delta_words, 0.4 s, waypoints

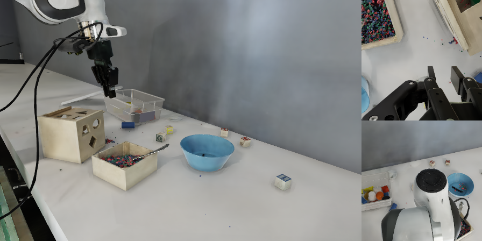R -229 155 708, 14 99 10, -70 3 71, 28. Camera 362, 1 32 95, 100 -5 0

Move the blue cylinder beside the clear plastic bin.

R left 70 down 24 away 153 tipaway 8 cw 24 tipright 12 open 18
